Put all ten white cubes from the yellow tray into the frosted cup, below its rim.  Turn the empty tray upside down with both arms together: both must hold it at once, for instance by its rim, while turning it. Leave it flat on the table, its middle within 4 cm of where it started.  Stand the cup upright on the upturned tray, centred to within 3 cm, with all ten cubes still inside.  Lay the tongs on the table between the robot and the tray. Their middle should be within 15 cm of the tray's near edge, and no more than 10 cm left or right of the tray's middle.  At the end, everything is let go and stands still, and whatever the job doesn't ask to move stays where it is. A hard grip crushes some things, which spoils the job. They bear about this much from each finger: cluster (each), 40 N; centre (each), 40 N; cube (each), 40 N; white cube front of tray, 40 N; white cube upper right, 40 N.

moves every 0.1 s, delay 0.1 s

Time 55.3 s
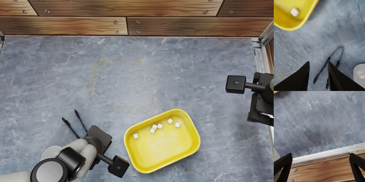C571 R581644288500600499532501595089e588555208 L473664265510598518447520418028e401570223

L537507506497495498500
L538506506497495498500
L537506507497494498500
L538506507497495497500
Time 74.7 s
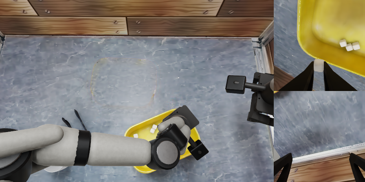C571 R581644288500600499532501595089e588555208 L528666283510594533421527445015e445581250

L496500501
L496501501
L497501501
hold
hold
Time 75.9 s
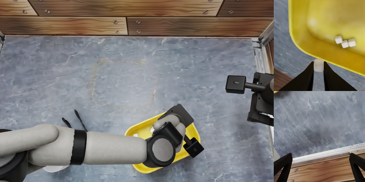C571 R581644288500600499532501595089e588555208 L521667284506595531422523442015e440580249

L439509503498501506500e463489488
L427509500498501508500e457486483
L420507495497501508500e454483477
L416504489496501508500e452479471
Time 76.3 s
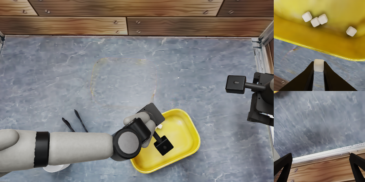C571 R581644288500600499532501595089e588555208 L499671285499596527420516443015e427577244

L413501482495500508500e453477464
L415497475494500508500e456475459
L419493469494499507500e460474454
L425490464494498505500e465473450
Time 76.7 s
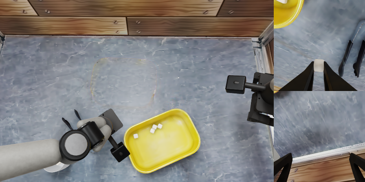C571 R581644288500600499532501595089e588555208 L462671277488597519419501442015e407567229

L434488461494498504500e471474448
L444487461494498504500e478477450
L454487463495498503500e485479453
L464488465496499501500e490482457
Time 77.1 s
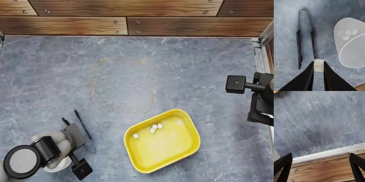C571 R581644288500600499532501595089e588555208 L438666262482598510421492440014e397558211

L473489471497499501500e494485464
L483491479e497490473
L492495487499500500500e498494484
L498498493e500497493
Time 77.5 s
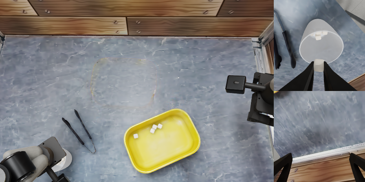C571 R581644288500600499532501595089e588555208 L429663254481598507422489438014e394554200

L501500497
L502500498
L503500498
L503500498
L502500498
L502500498
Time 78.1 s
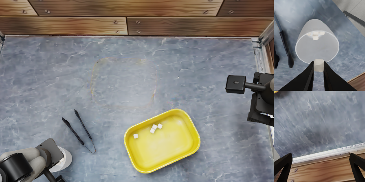C571 R581644288500600499532501595089e588555208 L429663254481598506422489439014e394553199

L502500499
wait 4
L499510500
L497521500
L495530500
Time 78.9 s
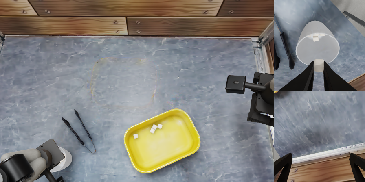C571 R581644288500600499532501595089e588555208 L429665253481598507421489439014e394555201

L495532499
L496528500
L496525500
L498516501
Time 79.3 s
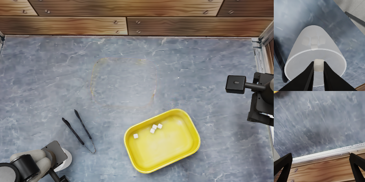C571 R581644288500600499532501595089e588555208 L427676253481598506421489439014e394560206

L499509501
L500503503501500500514
L499502502501500500508
L499501502
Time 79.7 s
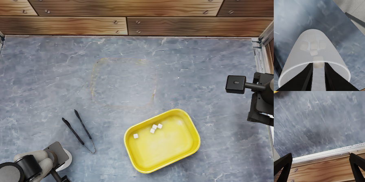C571 R581644288500600499532501595089e588555208 L427678253481598506421489439023e394561207

L499501502
L498501502
L498501502
L501489501
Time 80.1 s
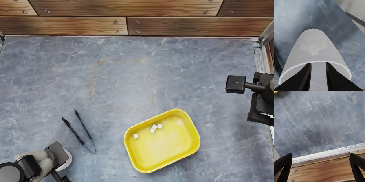C571 R581644288500600499532501595089e588555208 L427678253482598506421489439023e394561207

L504478500
L512460501500502502500
L518451501499503503500
L527461505499504502500
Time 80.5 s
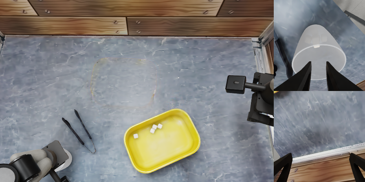C571 R581644288500600499532501595089e588555208 L432666253480598506420487442023e394557204

L528475508499503502500
L531483510499503502500
L523488506500503501500
L523495508501503501506
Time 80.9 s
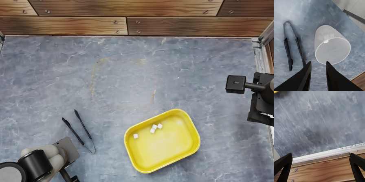C571 R581644288500600499532501595089e588555208 L443658255479597507417486446023e396555207

L527501510500502502506
L537502512499504502500
L526502506498503501500e512505526
L524503506499502501500e513505525
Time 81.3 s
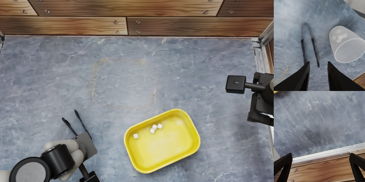C571 R581644288500600499532501595089e588555208 L454659258477597507416483449027e400559217

L528503511500502502500
L536505511499504502500
L525504506499503501500
L524504506499502501500
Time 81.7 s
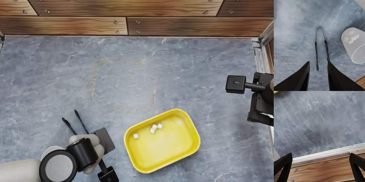C571 R581644288500600499532501595089e588555208 L465660262475596509414482452027e406563228

L528504509499502502500
L538505512499504501500
L526504505498503501500
L523505506498502501500
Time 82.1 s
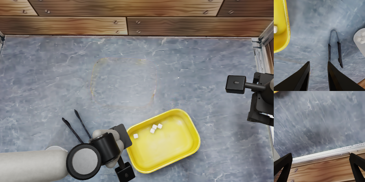C571 R581644288500600499532501595089e588555208 L476662265474596509413480455027e414568236

L528506508499502502500
L537507511499503502500e533510524
L526504505e526502516
L521509507500502501500
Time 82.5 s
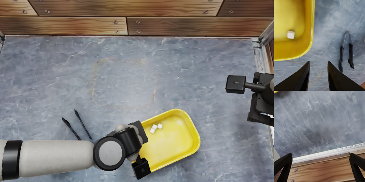C571 R581644288500600499532501595089e588555208 L485665268472596509412478457027e422573242

L521518509500502502500
L527523507499503502500
L522516502498503501500
L510516501e516505506
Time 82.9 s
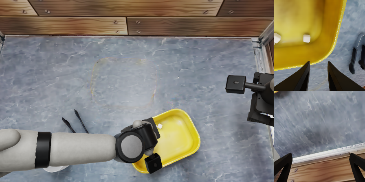C571 R581644288500600499532501595089e588555208 L494672271470595509412476460027e432578247

L503517502e512503504
L500517501
L502513500500501500500
L502513498
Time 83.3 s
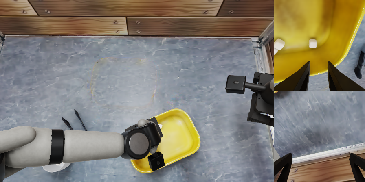C571 R581644288500600499532501595089e588555208 L495677273469595510412476459027e435580248

L501511499
L502508500
L501507499
L501507499
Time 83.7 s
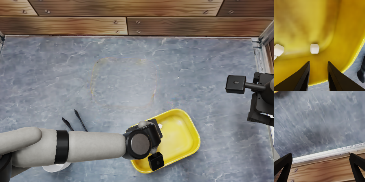C571 R581644288500600499532501595089e588555208 L495681273469595510412476459027e437583248

L501507499
L500507499
L501505499
L501503499
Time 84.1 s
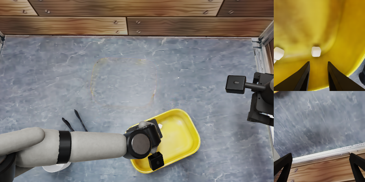C571 R581644288500600499532501595089e588555208 L495683273469595510412475459027e437584248

L501502499
hold
hold
L500504499500506500500
L499507499500510500500
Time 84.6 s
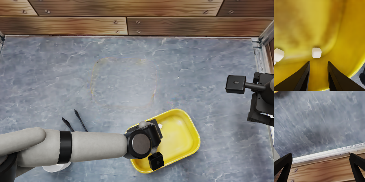C571 R581644288500600499532501595089e588555208 L495684273470595510411476461027e438585248

L498509500499507501500
L498509502
L499511501
L499513499
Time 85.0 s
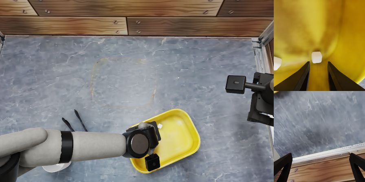C571 R581644288500600499532501595089e588555208 L494688273470595512409475468027e438586248

L499509499
L500504499
L501501500500501499495
L501502500500501499495
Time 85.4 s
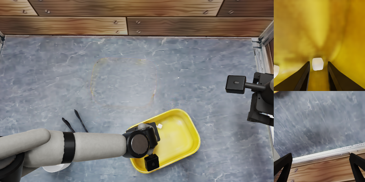C571 R581644288500600499532501595089e588555208 L494690273470595512408475468027e439587248

L499501499500500500490
L498501499500500501490
L499500500500500501490
L499500500500500500492
